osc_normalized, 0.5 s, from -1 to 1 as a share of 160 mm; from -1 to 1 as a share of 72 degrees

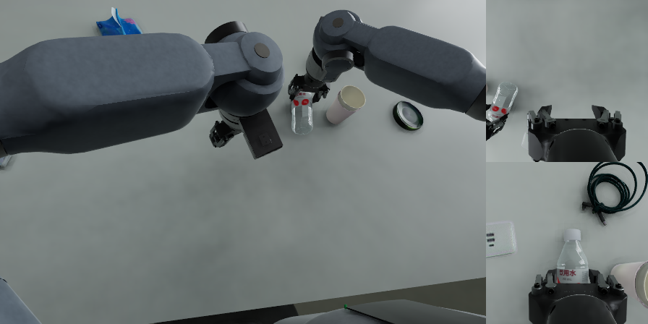R 619 -162 26, 18 -18 -97, -18 -97 15, 56. L 449 57 122, 21 -20 -96, -33 91 -26, 75. Camera 152 205 696, 37 -24 -90, -9 -97 22

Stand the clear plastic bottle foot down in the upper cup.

[0.017, -0.071, 0.583, -0.008, -0.133, 0.008, -0.01, 0.000, 0.000, 0.000, 0.000, 0.000, 0.000, -0.47]
